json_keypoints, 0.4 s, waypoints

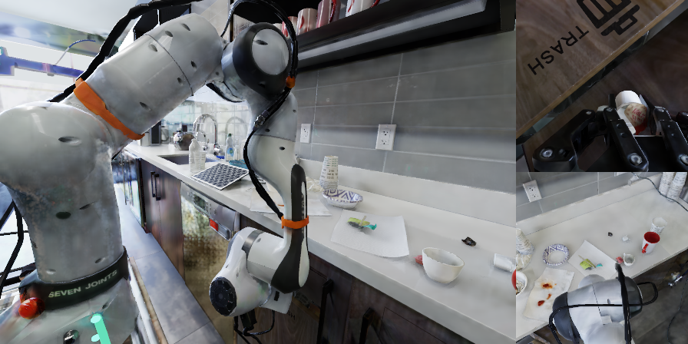R 485 -25 -193, 85 27 -45, 10 76 64, 33. Camera 17 -424 289, 63 75 -21, 77 -64 3
{"arm": {"points": [383.0, -57.5, -138.4, 482.2, -45.5, -209.8, 487.7, -5.4, -176.1]}}

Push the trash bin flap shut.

{"arm": {"points": [419.9, -50.2, -163.7, 527.0, -41.7, -223.3, 530.0, -1.7, -188.7]}}
